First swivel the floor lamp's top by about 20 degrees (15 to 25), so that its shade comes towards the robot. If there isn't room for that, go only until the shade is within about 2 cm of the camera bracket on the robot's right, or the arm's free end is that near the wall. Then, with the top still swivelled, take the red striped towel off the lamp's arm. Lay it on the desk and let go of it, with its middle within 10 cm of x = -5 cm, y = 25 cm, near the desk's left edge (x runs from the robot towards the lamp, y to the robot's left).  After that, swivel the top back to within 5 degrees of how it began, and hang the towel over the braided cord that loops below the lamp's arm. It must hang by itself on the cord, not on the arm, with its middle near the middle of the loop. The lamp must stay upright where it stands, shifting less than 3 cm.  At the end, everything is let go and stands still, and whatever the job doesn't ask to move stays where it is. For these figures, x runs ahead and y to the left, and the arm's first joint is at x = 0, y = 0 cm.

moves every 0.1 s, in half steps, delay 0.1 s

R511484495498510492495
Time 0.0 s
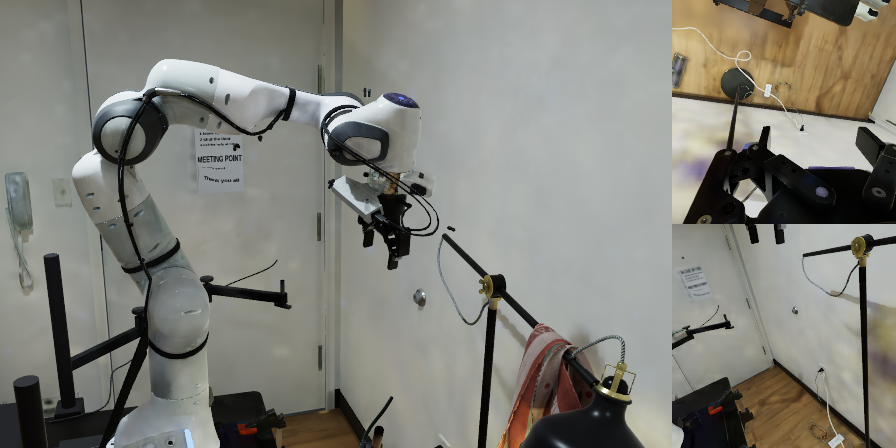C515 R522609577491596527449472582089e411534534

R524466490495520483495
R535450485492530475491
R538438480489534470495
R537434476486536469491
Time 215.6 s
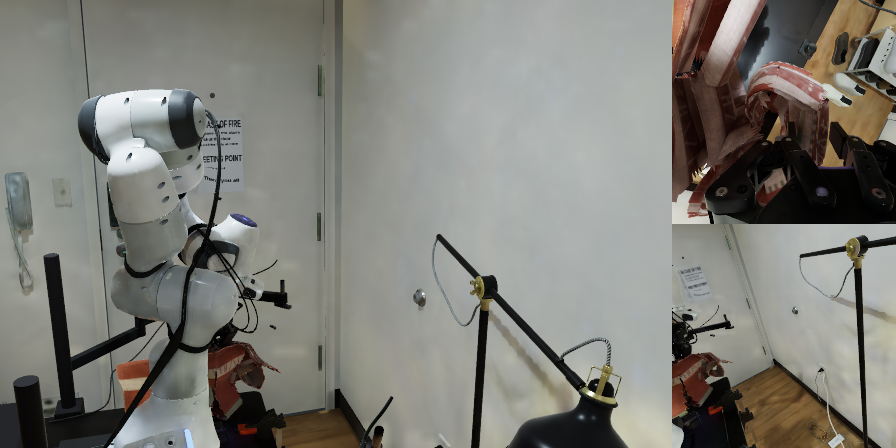C515 R421681619469595508434472570039e416533539

R497512484496498501462
R497514484496498501470
R497514484496498501470
R497514484496498501470
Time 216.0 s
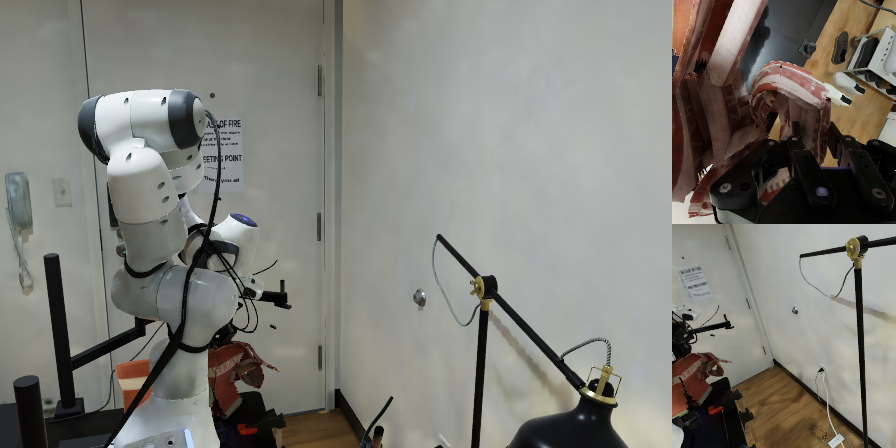C515 R421680619469595509435472570031e415533538

R497514484
R497514484
R497514484
R497514484
R497514484
R497514484
R497514484
R497514484
R497514484
R497514484
R497514484
R497514484
R497514484
R497514484
R497514484
R497514484
R497514484
R502498487499500498490
R508482491502502493490
R513466496505504490490
R517450501507508488490
R525438505508510485490
R527430506509510483490
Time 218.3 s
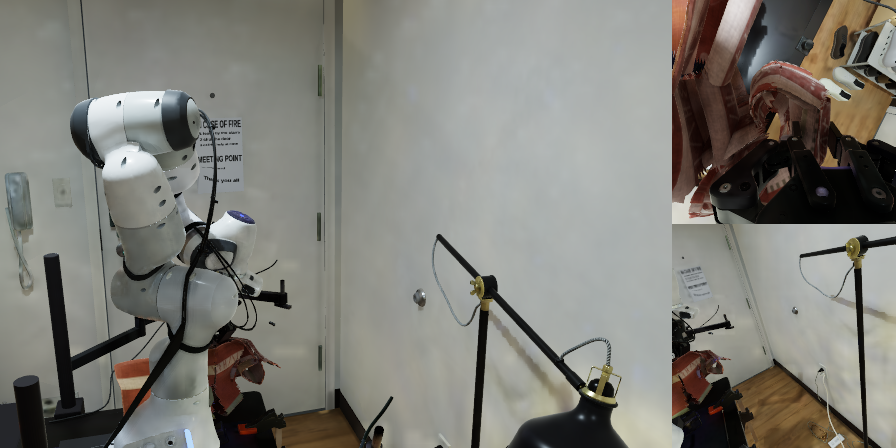C515 R422678620472595512435472571031e413533533

R530422503509512481490
R534416502509516476490
R540410500509520474490e364582376
R543408497508522472490
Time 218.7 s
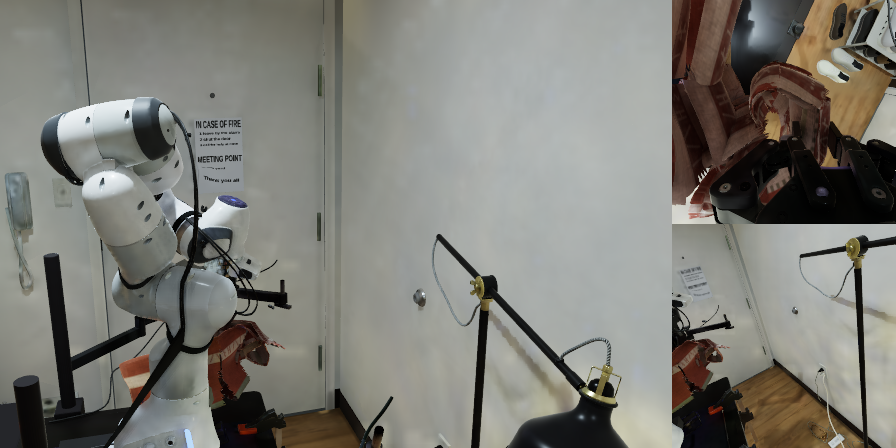C515 R424668623480596519437473573031e404538521

R545408497511524474490
R544408495511524474490
R544410495510524472490
R544410493508524472490
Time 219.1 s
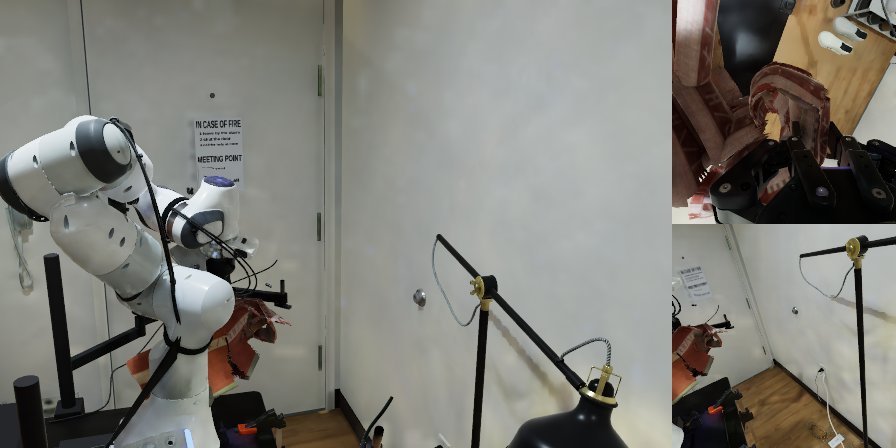C515 R429656625492596527442473577031e390548507

R546406492509524474490e407604441
R546402492508524477490e409602457
R548396494508524477490
R546390494508524479490
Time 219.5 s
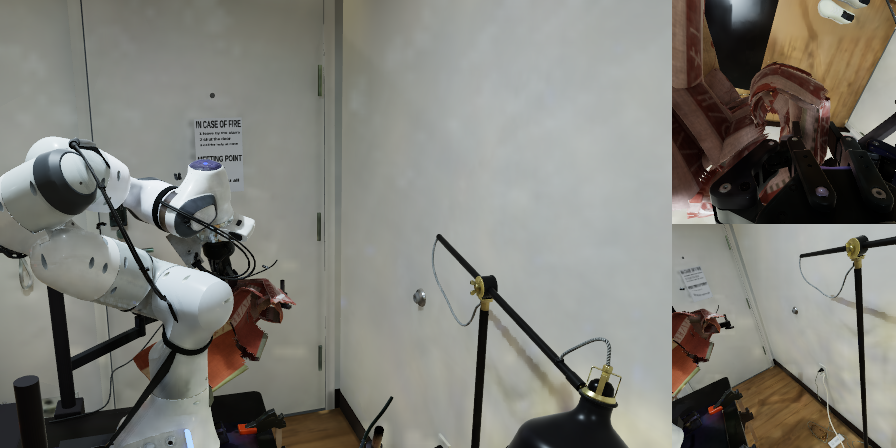C515 R434644626503594534448473581031e381560499

R543390495508524479490
R540390494507524481490
R538390495507524481490
R538388495507526481490e435560520
